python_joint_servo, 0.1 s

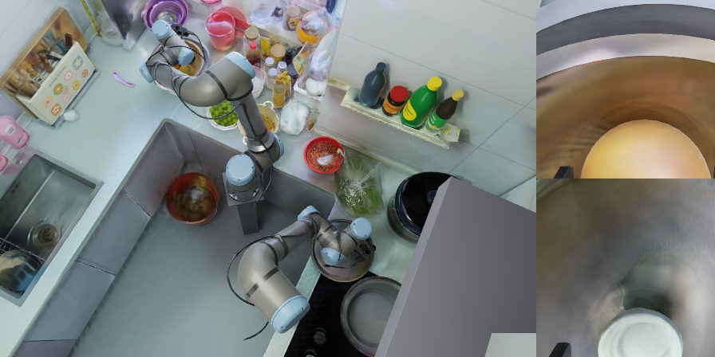R joints -61 -85 -137 -50 91 92, 361 -155 70, -4 -3 -100, -88 -47 5, 88. L joints 31 -114 -97 -54 77 63, -160 854 119, 16 21 -96, 84 -54 3, 88. Camera -15 -418 1824, 7 33 -94, 98 -20 0
right.servo_j([-1.056, -1.477, -2.398, -0.871, 1.589, 1.598])
right.gripper.move(0.088)
left.servo_j([0.540, -1.988, -1.688, -0.938, 1.350, 1.097])
left.gripper.move(0.088)

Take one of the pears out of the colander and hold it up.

right.gripper.move(0.087)
left.servo_j([0.546, -1.990, -1.698, -0.926, 1.336, 1.109])
